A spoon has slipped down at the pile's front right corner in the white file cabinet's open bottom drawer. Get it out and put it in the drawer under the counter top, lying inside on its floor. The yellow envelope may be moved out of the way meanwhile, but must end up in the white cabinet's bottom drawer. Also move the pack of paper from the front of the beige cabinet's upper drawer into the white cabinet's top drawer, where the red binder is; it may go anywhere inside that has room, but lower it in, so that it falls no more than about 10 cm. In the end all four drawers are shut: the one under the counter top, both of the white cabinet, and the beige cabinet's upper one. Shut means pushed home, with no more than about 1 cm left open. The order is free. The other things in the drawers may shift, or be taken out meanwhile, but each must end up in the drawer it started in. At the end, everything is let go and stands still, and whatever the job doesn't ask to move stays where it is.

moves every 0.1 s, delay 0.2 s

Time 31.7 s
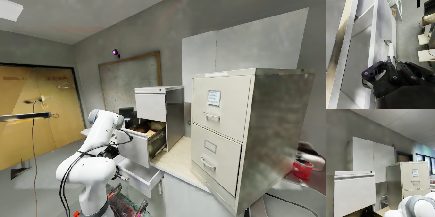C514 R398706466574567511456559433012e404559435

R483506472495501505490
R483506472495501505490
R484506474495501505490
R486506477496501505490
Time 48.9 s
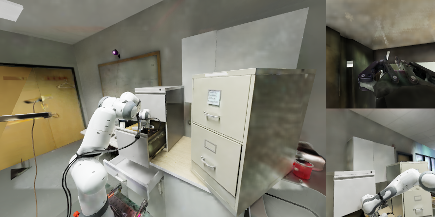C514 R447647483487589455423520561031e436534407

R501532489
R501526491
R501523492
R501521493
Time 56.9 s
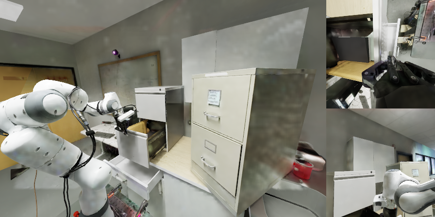C514 R420603467516598514448520417010e391519341

R498520501503494501490
R498517501503495501490
R498515502502496501490
R498515502502496502490
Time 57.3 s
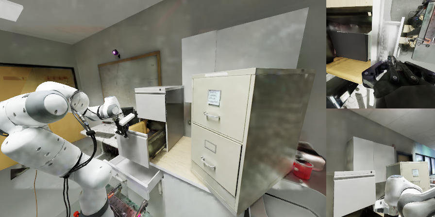C514 R419610468515597518455523414010e392519341

R499514502502496502490
R499515502502497502490
R499512501501498502490
R499509500
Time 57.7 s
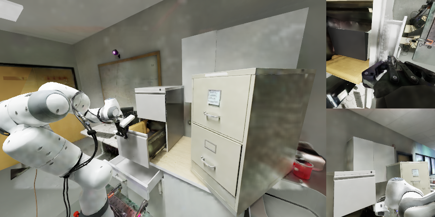C514 R419613468514597519458523412010e392519342

R499506500
R499505500
R499504500
R499504500
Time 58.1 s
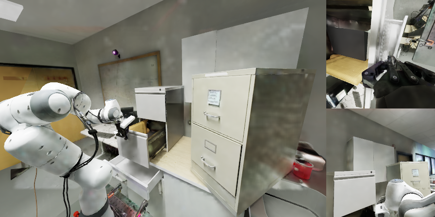C514 R419614469514597519459523412010e393518342

R500503499
hold
hold
hold
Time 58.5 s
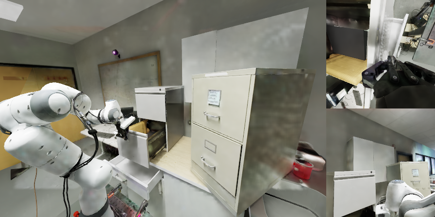C514 R419615469512597520458523412010e393518342

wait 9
R504499505501500499490
R507499511
R510499515502500499490
R512500519
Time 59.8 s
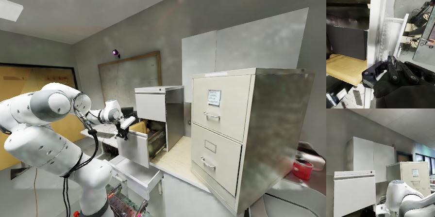C514 R419615469513597521458524412010e393518343

R512502522501500499490
R515502526
R518501531502501498490
R521501534502501497490
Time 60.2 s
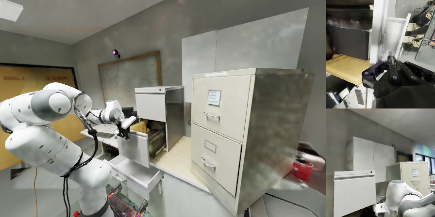C514 R421615471513597523458526413010e393518344

R525501542504502496490
R529501547505503496490
R532502553506504496490
R533502557507505496490
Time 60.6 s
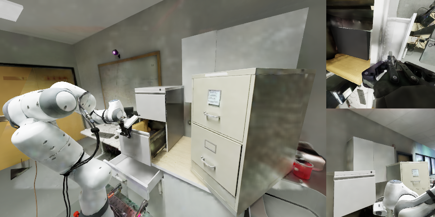C514 R425615477514596525458529414010e395517349

R533502557507505496490
R532503557508505497490
R532503558508505497490
R531503556508505497490
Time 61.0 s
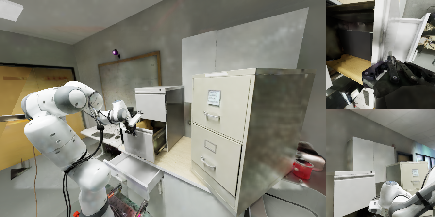C514 R433614489519593531458537417010e398515359

R531503556508505498490
R530503557508505498490
R530502556508504498490
R530502557509504498490
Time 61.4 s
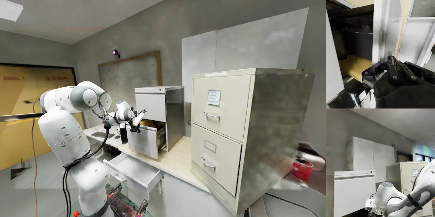C514 R441614502524589538457545422010e405515371

R531501559510504498490
R530501559510504498490
R530501560510504499490
R531500561510504499490
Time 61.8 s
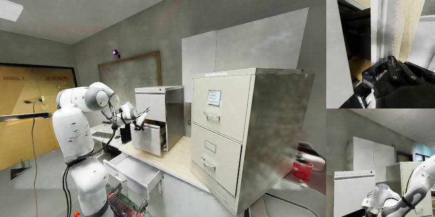C514 R448615512528586543456551426010e412516379

R528500556509503499490
R524500549508502499490
R519500542506502500490
R515500537504501500490
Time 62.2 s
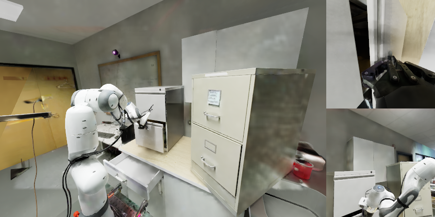C514 R455615523531582548455557431010e419519387

R512500534503501500490
R511500532
R511500532
R511500531
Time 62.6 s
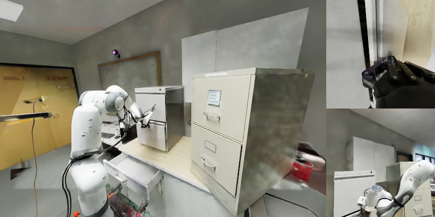C514 R460615531531581550454559433010e424522393

R510500529
R509501527
R508501526
R507501524
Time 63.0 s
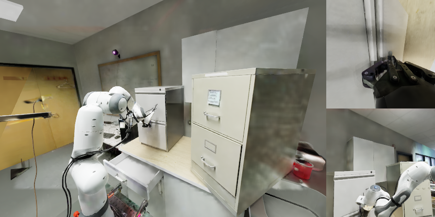C514 R463615535531581550453559435010e427523395

R507501524
R507500524
R509500526
R509500526
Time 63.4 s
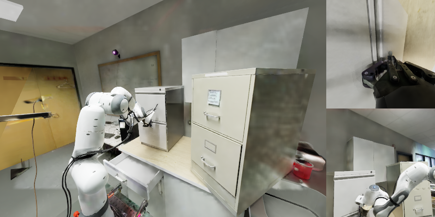C514 R464615536531581550452559434010e428524397

R509500526
R509500526
R509499526502498498490
R509499526502498498490
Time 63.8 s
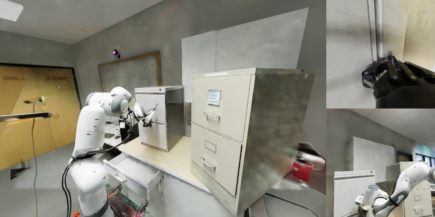C514 R464615536532581549452558434010e427524397

R509499526502498498490
R509499526502498498490
R509499526502498498490
R502500512502498498490
R495500499502498498490
R489500485502498498490
R489500485
R482509476499499498490
R476517471497500498490
R471524467495500498490
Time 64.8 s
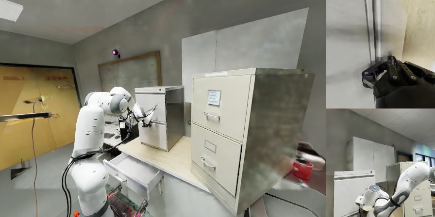C514 R462615535531581550454559433010e427524396

R474520474496501498490
R473522476496501498490
R473525476495501498490
R471531474493501497490
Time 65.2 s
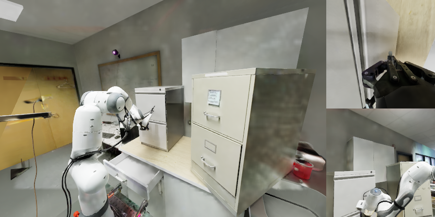C514 R455622527531583547456556430010e424522393

R477525479494502498490
R477526478494502497490
R476527478493502496490
R474532476492502496490
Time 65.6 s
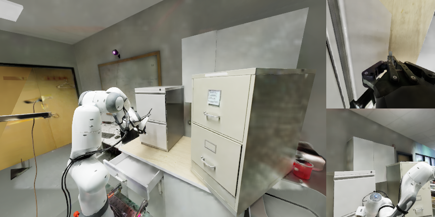C514 R449629522530585543457552426010e422522393

R478525481494502497490
R478527482494502497490
R477530482494501496490
R474536479492501496490
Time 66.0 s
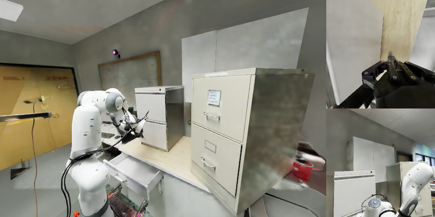C514 R442637516532587537458548423010e421522394

R478530484494501497490
R477532485494501497490
R478533485494501496490
R475538483493501496490
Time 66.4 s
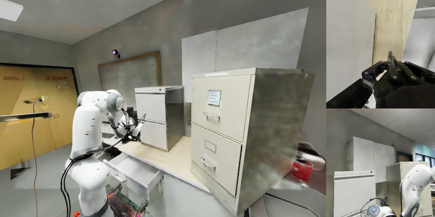C514 R436645511533589531459543419010e420522396

R479531487494502497490
R478533488494501496490
R479535488494501496490
R476539487493501495490
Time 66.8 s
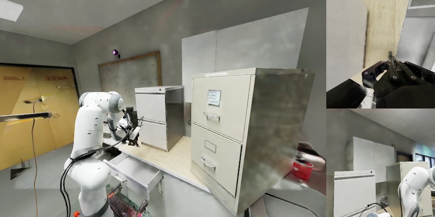C514 R430654506534591525460538416010e420524399

R480532490495501496490
R480535492495501496490
R481536494495501496490
R480541494494500495490
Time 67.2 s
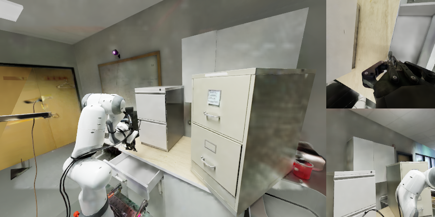C514 R423665500535592518462532413010e420527405

R484534498496501495490
R484537500496500495490
R485540501496500495490
R484546501495500495490
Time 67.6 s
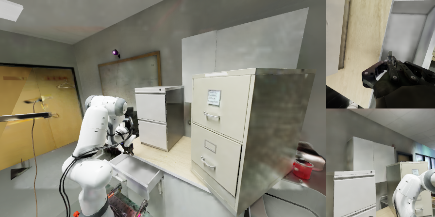C514 R419673497536592513463527411010e420531410

R488538503496501495490
R491542505497501495490
R494545508498501495490
R497537508500500495490
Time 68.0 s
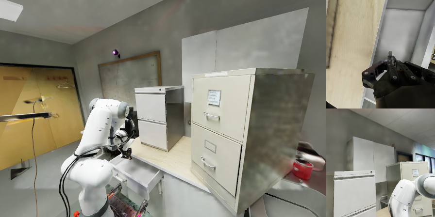C514 R414684495537593508464522409010e421537417

R498542509500501495490
R500544511501501496490
R502548512501501496490
R502548513502501496490
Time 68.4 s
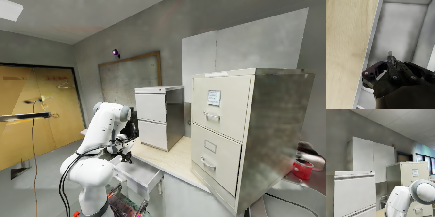C514 R413694495537593505465520409010e421544424

R501542512502501496490
R499537512503500497490
R498531512503500497490
R498524511503500497490
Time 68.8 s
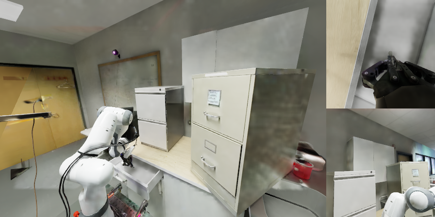C514 R414705496539592504464519408010e421552430

R497521510503500498490
R497519509504500498490
R497518508504500498490
R497515507504500498490
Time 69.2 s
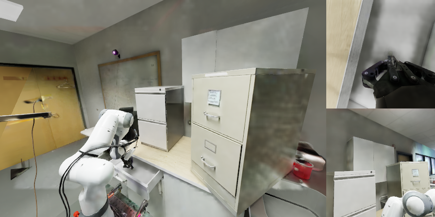C514 R415711497539592503465518408010e421557433

R497515507503500498490
R497515507503500498490
R497516507503500498490
R497516507504500498490
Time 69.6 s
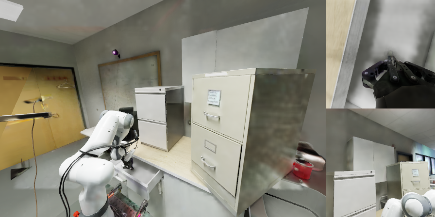C514 R415714497539592504464519408010e421559434

R497514506504500498490
R497511506504500498490
R497509506503500498520
R497507507503500498520
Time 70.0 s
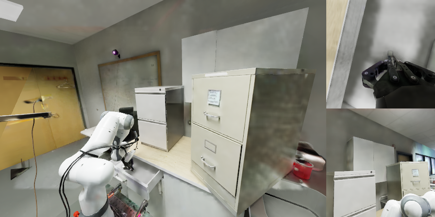C514 R415716497539592504464519409010e421561435

R497507506503500498520
R497506505503500498511
R497505503
R499503501
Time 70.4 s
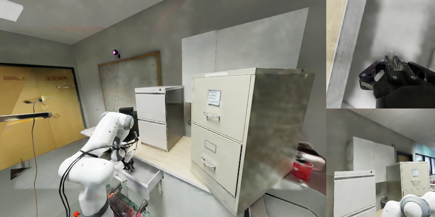C514 R414717498540591505465521409029e420562435

hold
hold
hold
hold
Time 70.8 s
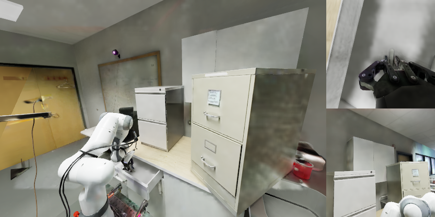C514 R414718499541591507465523409030e419563436

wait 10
R500481498
R499462497
R498442496
R496426492
R493418484498501500500
R490417475498503500500
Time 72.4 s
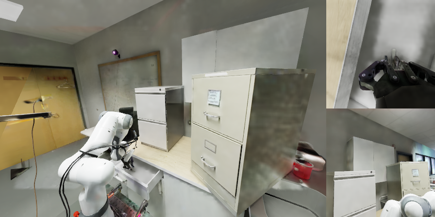C514 R413710501540591509464524410030e419557433

R483432464500508500490
R476448455501511500490
R473462451502514501492
R470472449503517501492
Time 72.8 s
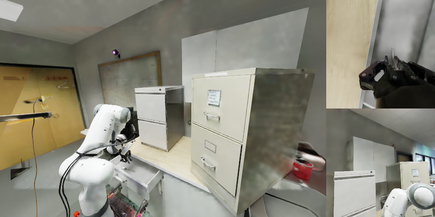C514 R408693500538592510459526412024e418546426

R469477450504519501492
R471480455504518501493
R469482457505519501492
R468484458507520501492
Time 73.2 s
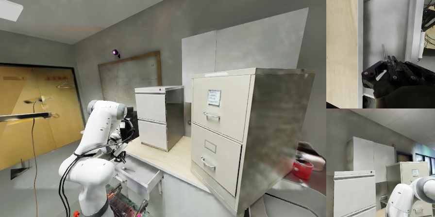C514 R398688490536593508445528421011e415538420

R473486464506517501494
R472493464507519502500
R470499465507521503500
R479499472505517502500
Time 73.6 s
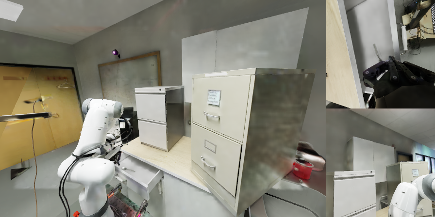C514 R387687480534593509430532436003e410535417

R479508475506518502490
R479517479507520503496
R485516484505516502497
R486526488505515502500
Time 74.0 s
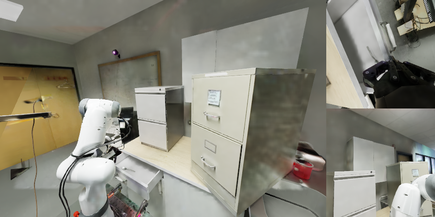C514 R380689475533594509419533451002e407535417

R487534494506516503500
R488533499506515503500
R490539504505515502500
R492543509505515502500
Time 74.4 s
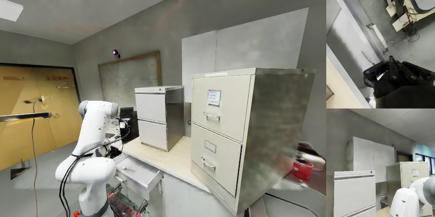C514 R376696472531595510411532468000e404539420

R493543513506515502500
R495536515505512501500
R498528515504509500500
R501517518503505498500
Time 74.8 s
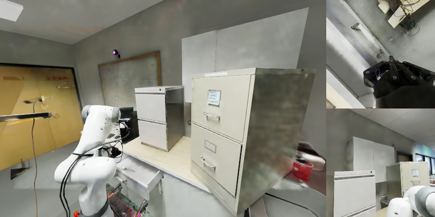C514 R374709474529595510406531486000e401548428

R504509520503503498500
R507503520503501497500
R512500523503500495500
R516498526503499494500
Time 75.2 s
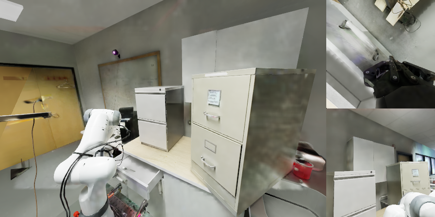C514 R374714477530595511405531492000e400554431

R518498529503499492500
R523497536504499488500
R527497541505498485500
R530496548506498482500
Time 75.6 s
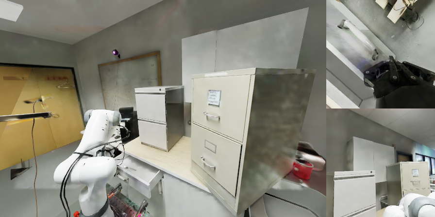C514 R377715482532594512406533494000e400555432

R532495552506498481500
R531494553506498481500
R531494554507498481500
R532494555507497480500
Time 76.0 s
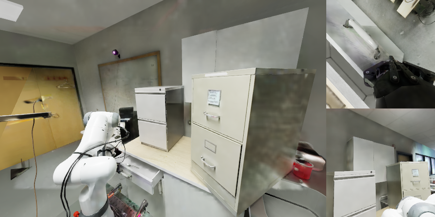C514 R385715491545588516411546496000e397559434

R532493555506498480500
R532493556506498480500
R532492556506498480500
R532492555506498481500
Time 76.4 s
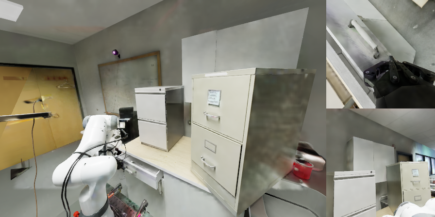C514 R394716504559578522420561500000e392566436

R526491548504498484500
R521491540502498488500
R517491534501498491500
R515491529500498494500
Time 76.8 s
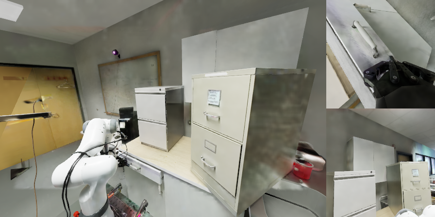C514 R402716516568568526429570503000e390574438

R514491527499498495500
R514491526498498495500
R514491525498499496500
R514491523498499496500
